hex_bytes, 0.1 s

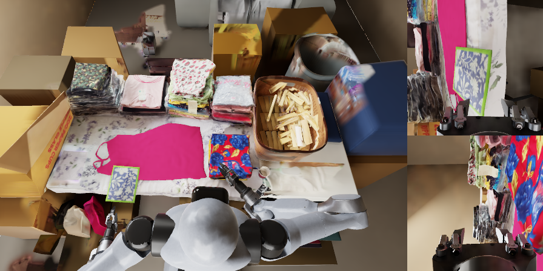R 104 1097 457, -65 0 76, 0 100 0, 56. L -452 1277 270, -12 46 88, 0 89 -46, 55. Camera 1323, 1 86 50, 100 -2 0

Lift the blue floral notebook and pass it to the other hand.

8027F880580080080063C7FC7FD803800800800641
